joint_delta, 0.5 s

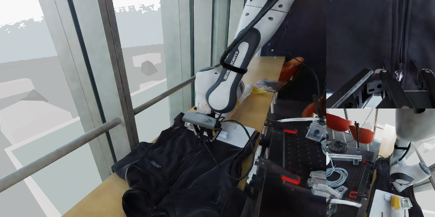R joints 1 50 0 -111 -2 162 92, 579 8 31, 0 0 -100, 100 0 0, 34. Camera 322 596 508, 59 -69 -42, -78 -61 -9

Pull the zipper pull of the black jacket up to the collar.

R499500500498500502499466
